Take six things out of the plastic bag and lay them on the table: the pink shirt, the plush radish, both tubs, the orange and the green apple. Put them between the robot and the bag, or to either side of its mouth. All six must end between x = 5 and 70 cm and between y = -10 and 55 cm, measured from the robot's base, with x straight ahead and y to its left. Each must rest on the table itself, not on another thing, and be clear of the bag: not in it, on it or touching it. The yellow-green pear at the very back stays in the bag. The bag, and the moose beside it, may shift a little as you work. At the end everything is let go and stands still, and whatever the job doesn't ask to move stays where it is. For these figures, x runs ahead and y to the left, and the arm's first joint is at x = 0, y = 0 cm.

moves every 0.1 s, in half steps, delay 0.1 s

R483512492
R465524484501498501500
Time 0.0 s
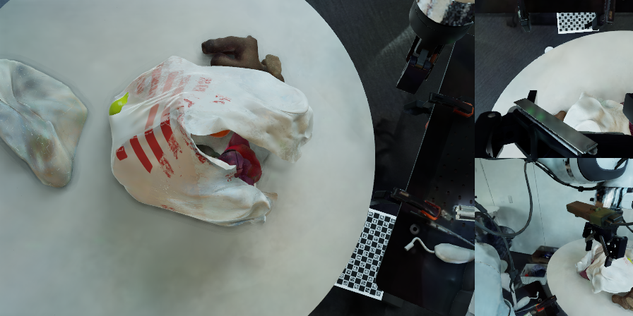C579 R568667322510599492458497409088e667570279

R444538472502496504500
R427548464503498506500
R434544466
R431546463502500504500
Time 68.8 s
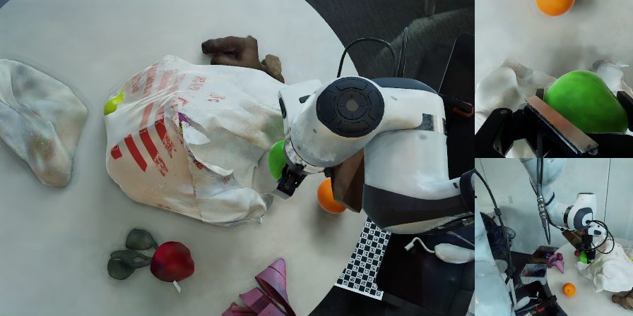C579 R527707289493600499452496412075e624570289

R591498476503492506490
R588510467504490504490
R583520460504490504490
R585530453503488503490
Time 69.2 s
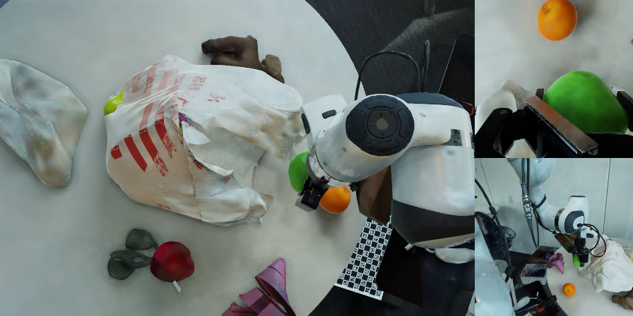C579 R537709284495600498456496410075e629568288

R570542448503488503490
R556552446504490501490
R540542460503494503490
R527550462504494501490
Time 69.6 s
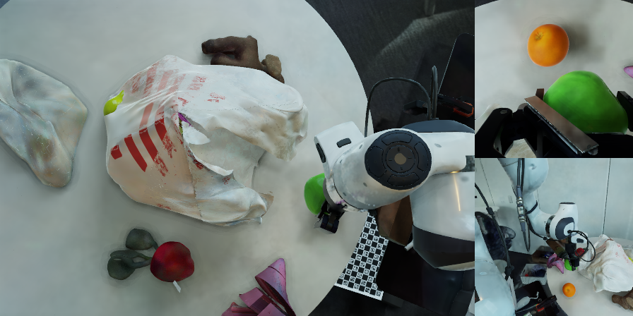C579 R544715275496600498462496408076e628569286

R519554465506494503490
R514558461506494503490
R510560457504494501490
R507558454503494500490
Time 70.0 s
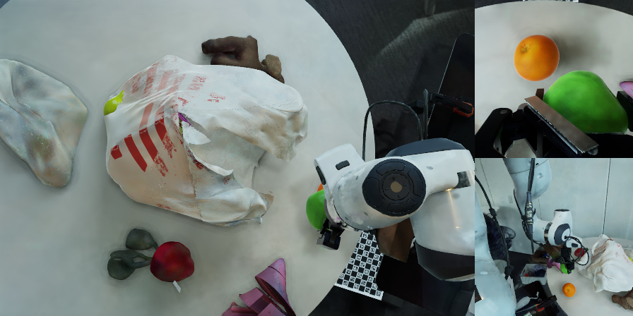C579 R545723269497600499465498406075e620571286

R504558455501494501490
R503562456501494501490
R503566459501492501490
R503570465501494501490
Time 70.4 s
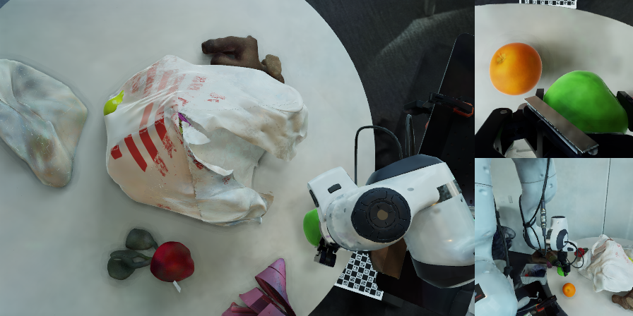C579 R545733262499600499468499405075e609576285

R503570470501494501490
R503550479
R504544484
R505538488
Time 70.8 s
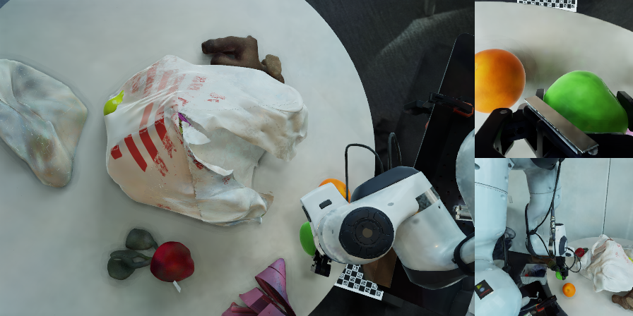C579 R545744257501600500471500404075e598583282

R507532490
R510526490
R508520491
R510514493
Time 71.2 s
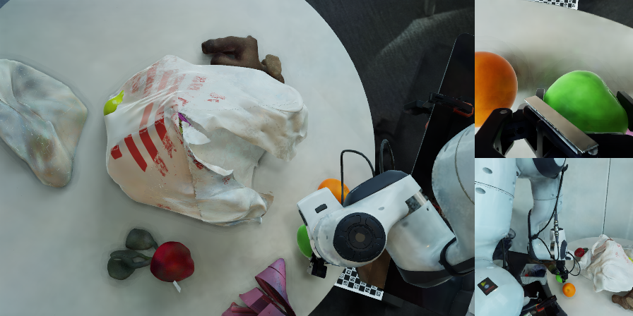C579 R544750257501600500471500404075e593587280

R508510494
R508508494
R510506493
R510506493
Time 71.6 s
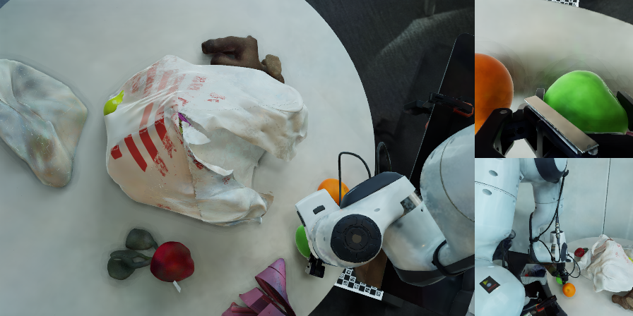C579 R544753257501600500471501404075e591589279

R510504493
R510502493
R511502494497500503514
R511502494497500503513
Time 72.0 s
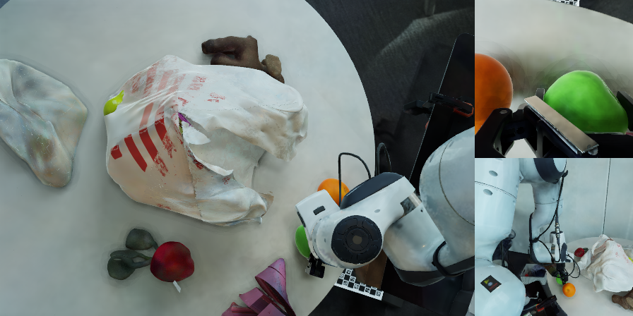C579 R544754257500600501471501404075e590590278

R511502494497500503513
R511500494497500503507
R511494494
R508490497
